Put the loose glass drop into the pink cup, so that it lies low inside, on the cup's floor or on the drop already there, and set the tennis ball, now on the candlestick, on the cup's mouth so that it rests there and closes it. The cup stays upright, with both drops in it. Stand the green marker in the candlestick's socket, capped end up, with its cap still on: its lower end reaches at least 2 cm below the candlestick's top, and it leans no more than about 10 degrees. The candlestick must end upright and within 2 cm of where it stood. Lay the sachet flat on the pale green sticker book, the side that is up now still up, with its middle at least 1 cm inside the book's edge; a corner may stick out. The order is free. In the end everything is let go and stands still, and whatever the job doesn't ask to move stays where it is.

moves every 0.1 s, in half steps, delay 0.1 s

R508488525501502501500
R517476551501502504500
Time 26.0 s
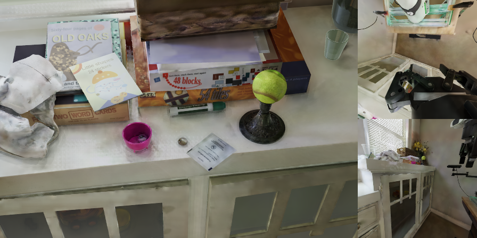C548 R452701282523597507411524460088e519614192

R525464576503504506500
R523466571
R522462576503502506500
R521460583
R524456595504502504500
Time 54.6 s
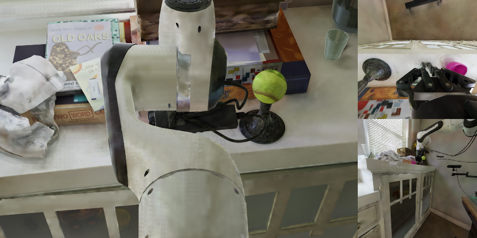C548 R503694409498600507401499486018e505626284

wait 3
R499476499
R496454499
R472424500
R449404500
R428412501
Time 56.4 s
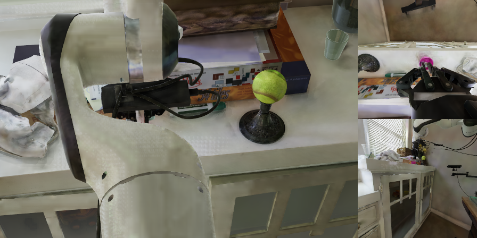C548 R483679405498600504401499486018e499627285

R484516518
R486516517
R491514517
R496512516
R499510516
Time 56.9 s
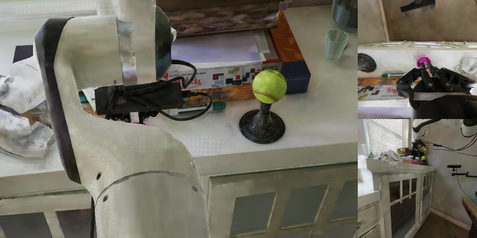C548 R480680406498600504401499486018e498628285

R500508514
R500508514
R500508514
R499508513
R499506507
R499504504
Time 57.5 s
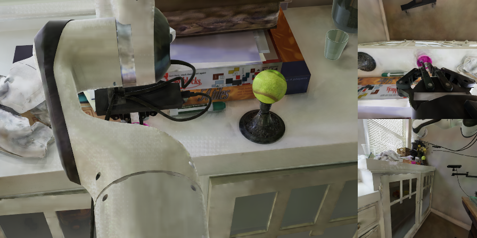C548 R480681407499600506401499486018e498628286

hold
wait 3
R503506500
R503514500
R503518500
R503522497
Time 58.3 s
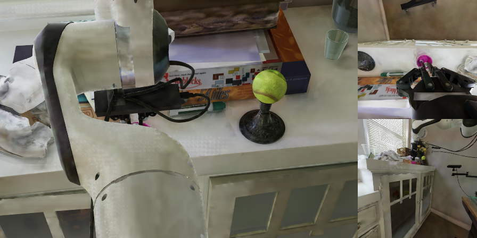C548 R480682408499600506401500486018e498628286

R503522497
R504522496
R504520496
R506516494
R504510493
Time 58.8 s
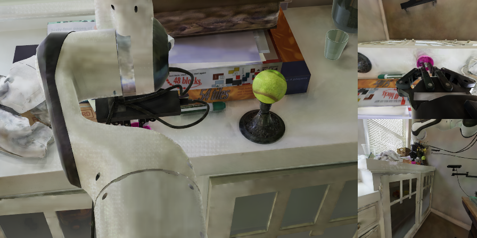C548 R480686409499600506401500486018e498628286

R504504493
R504500493
R504498493
R504496493500502500514
R504496493
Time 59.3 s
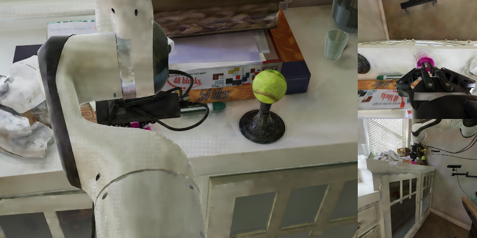C548 R480688409499600506401500486018e498628286

R504498493
R504498493500500500496
R504506493500500500492
R504510496500500500491
R503504497
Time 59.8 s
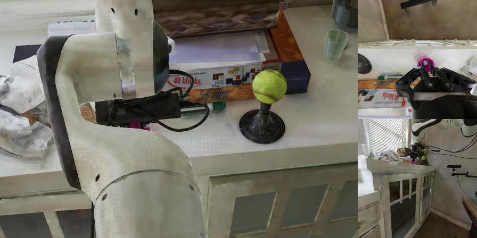C548 R480687408499600507401500486022e498627285

R504496499
R504492499
R503492500
R501496499
hold
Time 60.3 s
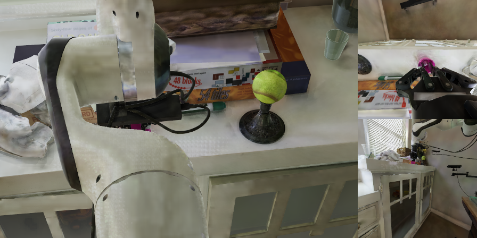C548 R480687408499600507401500487022e498627284

hold
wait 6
R500480503
R500460503
R517430503503502500500
R535406501506504500500
